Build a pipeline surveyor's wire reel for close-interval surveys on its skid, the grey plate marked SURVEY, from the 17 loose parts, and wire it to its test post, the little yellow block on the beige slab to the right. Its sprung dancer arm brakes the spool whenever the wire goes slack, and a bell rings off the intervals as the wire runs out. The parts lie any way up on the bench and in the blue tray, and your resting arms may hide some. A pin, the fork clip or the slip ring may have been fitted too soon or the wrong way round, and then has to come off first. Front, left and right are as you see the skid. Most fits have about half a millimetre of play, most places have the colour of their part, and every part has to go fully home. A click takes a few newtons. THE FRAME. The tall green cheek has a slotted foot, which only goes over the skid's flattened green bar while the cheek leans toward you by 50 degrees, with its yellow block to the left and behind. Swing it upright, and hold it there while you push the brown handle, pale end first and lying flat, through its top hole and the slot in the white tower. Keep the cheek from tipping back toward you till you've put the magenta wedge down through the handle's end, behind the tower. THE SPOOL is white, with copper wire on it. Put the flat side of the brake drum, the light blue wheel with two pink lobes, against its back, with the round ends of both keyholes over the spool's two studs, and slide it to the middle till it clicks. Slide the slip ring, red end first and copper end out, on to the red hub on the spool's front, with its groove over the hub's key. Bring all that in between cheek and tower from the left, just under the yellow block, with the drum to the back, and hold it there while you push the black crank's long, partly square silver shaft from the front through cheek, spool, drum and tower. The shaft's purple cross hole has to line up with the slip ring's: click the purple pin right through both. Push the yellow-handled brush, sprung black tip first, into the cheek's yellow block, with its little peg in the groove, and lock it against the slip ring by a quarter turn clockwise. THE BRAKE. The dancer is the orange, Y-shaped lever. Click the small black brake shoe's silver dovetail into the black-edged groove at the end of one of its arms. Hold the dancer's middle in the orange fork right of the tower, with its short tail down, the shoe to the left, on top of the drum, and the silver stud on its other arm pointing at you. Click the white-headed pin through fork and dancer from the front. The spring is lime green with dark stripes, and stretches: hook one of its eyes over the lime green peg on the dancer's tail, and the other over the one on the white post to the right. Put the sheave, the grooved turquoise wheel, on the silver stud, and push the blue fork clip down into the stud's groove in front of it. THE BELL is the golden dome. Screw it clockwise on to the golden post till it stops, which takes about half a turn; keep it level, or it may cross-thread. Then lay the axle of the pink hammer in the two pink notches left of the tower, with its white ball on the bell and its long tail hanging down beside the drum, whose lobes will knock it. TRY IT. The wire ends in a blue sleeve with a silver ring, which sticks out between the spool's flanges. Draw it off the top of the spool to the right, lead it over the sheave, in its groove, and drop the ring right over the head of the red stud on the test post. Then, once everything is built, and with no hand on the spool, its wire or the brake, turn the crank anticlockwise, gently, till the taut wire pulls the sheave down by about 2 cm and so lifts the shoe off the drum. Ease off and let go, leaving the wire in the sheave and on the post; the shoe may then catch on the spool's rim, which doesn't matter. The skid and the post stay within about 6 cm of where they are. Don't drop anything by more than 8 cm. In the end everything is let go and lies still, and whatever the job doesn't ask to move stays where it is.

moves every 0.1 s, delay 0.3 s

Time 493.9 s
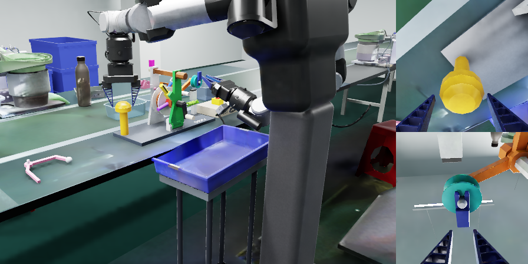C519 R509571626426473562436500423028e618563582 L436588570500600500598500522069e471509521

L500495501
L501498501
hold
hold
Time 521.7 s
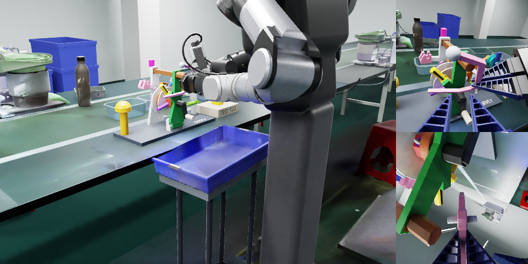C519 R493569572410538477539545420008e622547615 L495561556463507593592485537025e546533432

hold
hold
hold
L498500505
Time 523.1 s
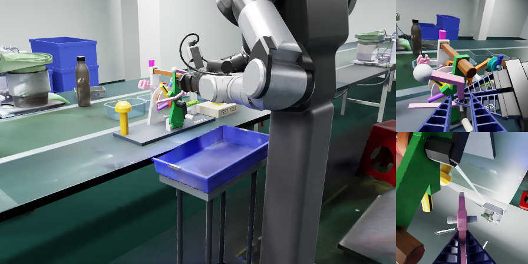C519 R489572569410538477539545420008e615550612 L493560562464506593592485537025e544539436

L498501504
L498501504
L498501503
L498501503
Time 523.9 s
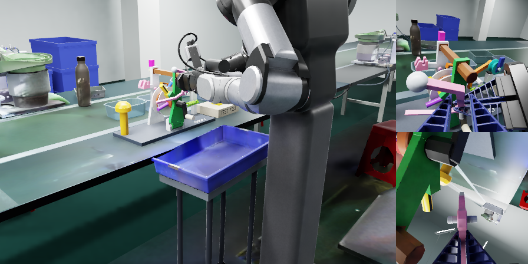C519 R489572569410538477539545420008e615550612 L492561565464506593592485537025e543542439

L498502503
L498501503
L498501503
L498501503
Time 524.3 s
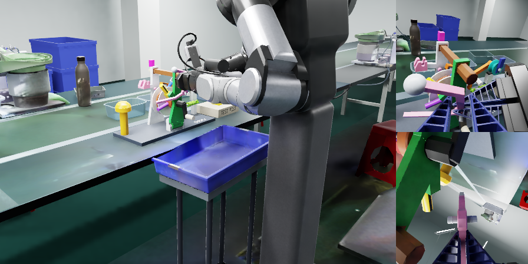C519 R489572569410538477539545420008e615550612 L491561566464505593592485537025e542543440

L499501503
L499501502
L499501501500500501474
L499501500500500501474
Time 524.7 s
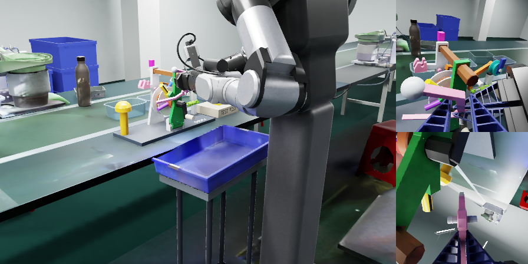C519 R489572569410538477539545420008e615550612 L491561568464506593592485537025e542545441

L500501499500500500487
L500501500500500500491
L500501500500500500491
L500500500500500500491
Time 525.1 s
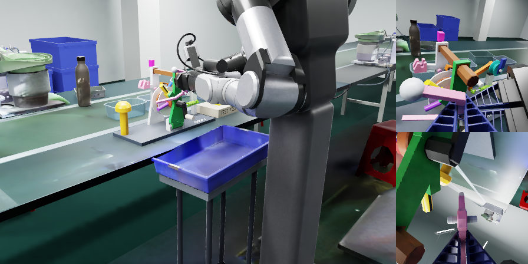C519 R489572569410538477539545420008e615550613 L491561568464505593592485537010e542545441

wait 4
R500500500500499500517
R500500500500499500517
R500500500501500500513
hold
hold
hold
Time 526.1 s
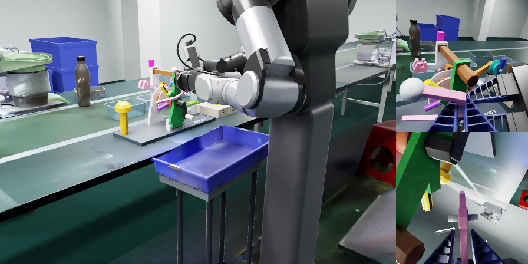C519 R488572569410538477540545420023e615549613 L491561568464505593592485537010e542545441

hold
R505498501
R509497502
R510497503
R508496503
R508496503
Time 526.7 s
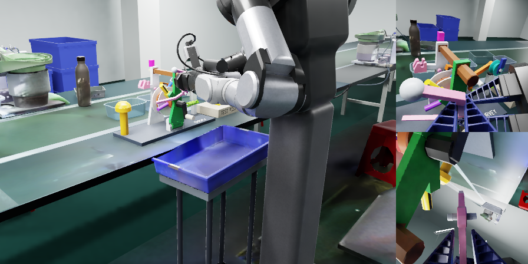C519 R490571569411538477540545420023e616549613 L491561568464505593592485537010e542545441

R507497503e510503494
R505498502e509504492
R504497502
R505498501
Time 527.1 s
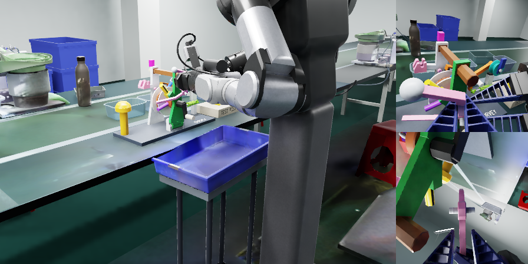C519 R494570570411538477540545421023e620548614 L491561568464505593592485537010e542545441

R505499502
R505498502
R504498502
R504498501
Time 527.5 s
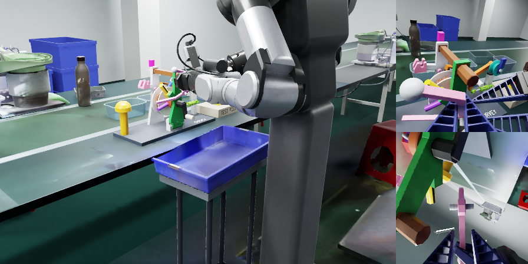C519 R495569570411538477540545420023e622548612 L491561568464505593592485537010e542545441

R503498501e505502495
R503499501e505502495
R503499502
R503498501
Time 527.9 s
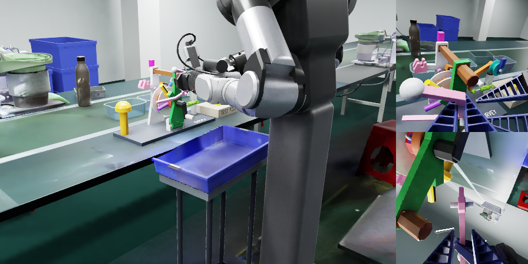C519 R497568571411538477540545420023e624548613 L491561568464505593592485537010e542545441

R503498501
R503499501
R504499502
R504499502
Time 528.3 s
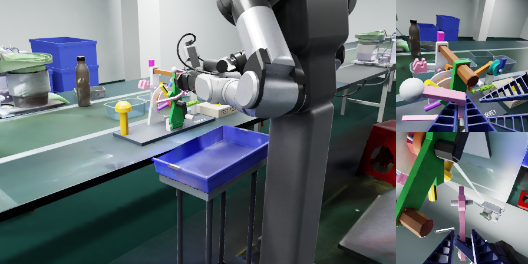C519 R498567571411538477540545420023e626548612 L491561568464505593592485537010e542545441

R503499501
R502499501
hold
hold
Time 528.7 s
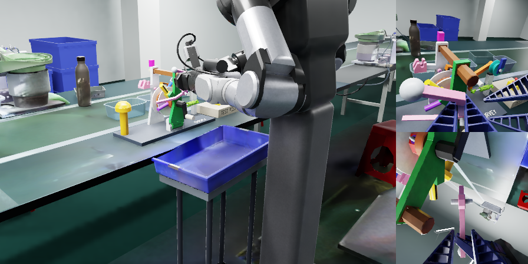C519 R499567571411538477540545420023e627547612 L491561568464505593592485537010e542545441

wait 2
L496500498500499499491e498500499
L484499494500499496491e488498496
L469495489500499494491e473495491
L455485487501499492491e462491490
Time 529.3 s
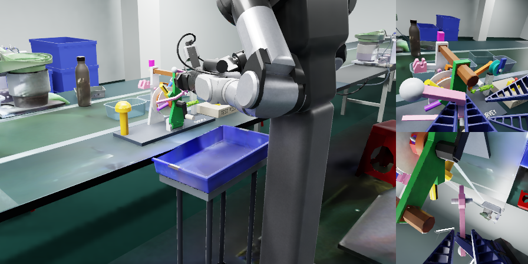C519 R500567571411538477540545420023e627547612 L490561568463505593592485537010e540545441

L448473488503498490491e455487490
L445459491504498491491e450482491
L450447495505499491491e448477493
L457438499506500492490e451474496
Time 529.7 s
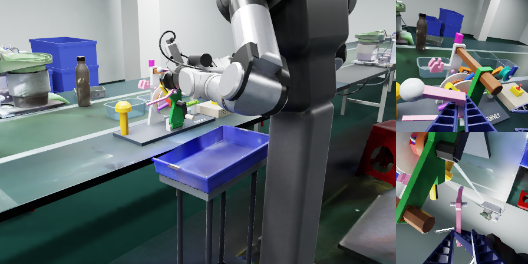C519 R500567571411538477540545420023e627547612 L477558563463509592588472538010e529541438

L469436503507501493490e457473499
L480440505506501494490e464474500
L489451505504502496490e474479501
L495468504503501498490e485487501
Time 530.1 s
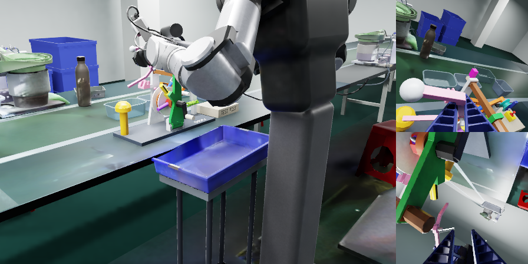C519 R500567571411538477540545420023e627547612 L457533562464507593581453535010e508531435

L497487501e494495501
L500497500
hold
hold
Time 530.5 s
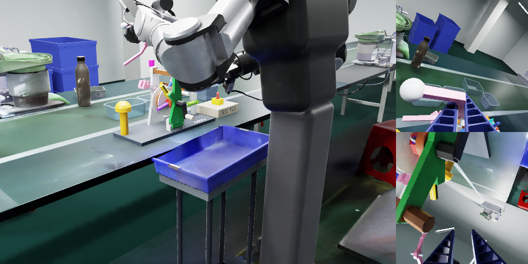C519 R500567571411538477540545420023e627547612 L454520564465505594579447532010e500525435

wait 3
L497502502502500497490e498501502
L490507508507500486490e494508508
L483515516512500473490e489516517
L478521524516500464490e485522525
L478526530517500460490e482523531
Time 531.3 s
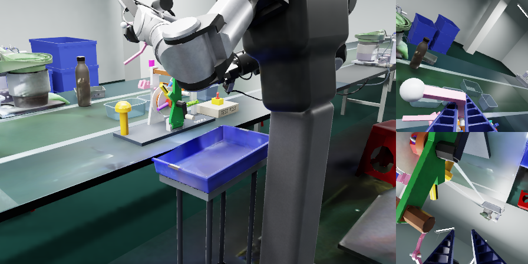C519 R500567571411538477540545420023e627547612 L453520564466504594576443530010e499526437

L480530535516501459490e482521534
L485529535513501463490e483517533
L489525530509500472490e486512528
L494516520506500483490e491507518
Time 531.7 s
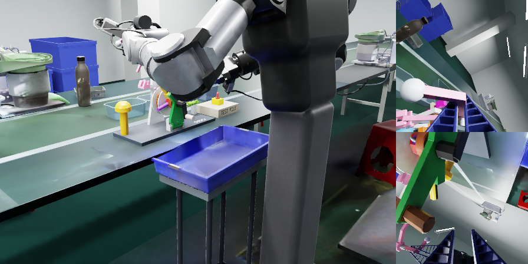C519 R500567571411538477540545420023e627547612 L445529575467500594535407512010e493534446

L497507508502500494490e496503508
L499502502
hold
hold
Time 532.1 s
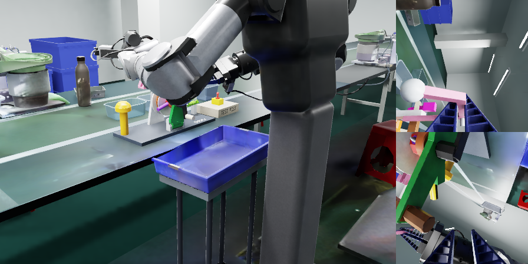C519 R500567571411538477540545420023e627547612 L441537585467500595500400500010e488538456

hold
L500502502e495494500
L503509505500501500490e490489500
L506518507500502499490e486485502
L503525504e484482502
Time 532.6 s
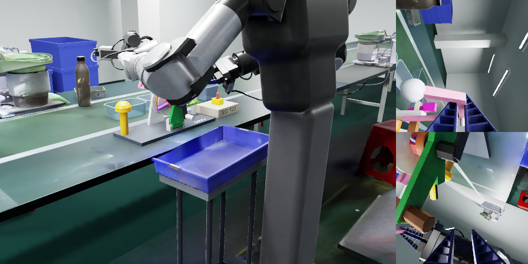C519 R500567571411538477540545420023e627547612 L441538585467500595500400500010e488538456

L499527498e481476501
L495526493499499501491e484479501
L497520494e492488501
L498508498e497495501
